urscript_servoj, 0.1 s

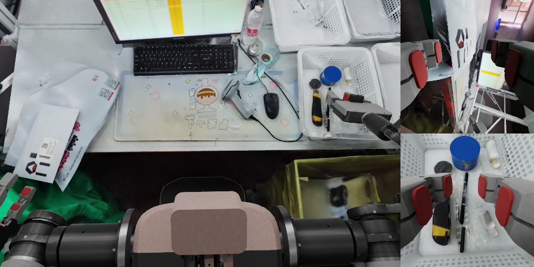R joints -103 -16 -100 118 -126 36 61, 502 -550 85, 62 -10 -78, -15 -99 1, 50. L joints -55 -53 -25 -60 -96 125 -14, 180 646 125, 91 -26 -32, 34 2 94, 93. Camera 84 12 1121, 26 -1 -97, -2 -100 0
servoj([-1.8044, -0.2753, -1.7445, 2.0576, -2.1950, 0.6246, 1.0669]) # right
rq_move(134) # right
servoj([-0.9659, -0.9322, -0.4431, -1.0388, -1.6715, 2.1796, -0.2378]) # left
rq_move(31) # left

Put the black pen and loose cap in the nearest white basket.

servoj([-1.5184, -0.3148, -1.9669, 1.9771, -1.8171, 0.5927, 0.6553]) # right
rq_move(67) # right
rq_move(19) # left
